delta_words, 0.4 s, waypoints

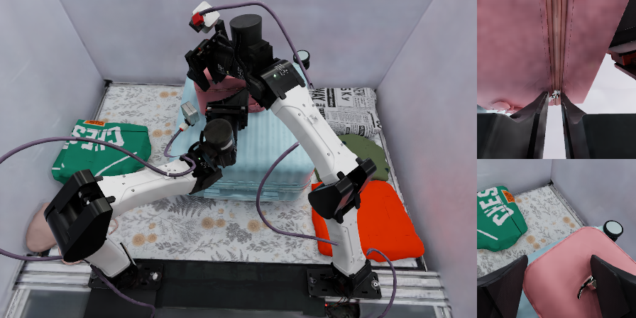R -91 453 544, -77 24 59, 57 -15 81, 74. L 18 505 496, 5 -8 100, -3 -100 -8, 16. Camera 847, 1 86 51, 100 -1 0

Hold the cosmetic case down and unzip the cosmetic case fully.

R right 18 down 10 away 21 tipnear 1 cw 4 tipright 1 close 41 L left 36 up 4 away 4 tipnear 1 ccw 2 tipleft 1 close 16
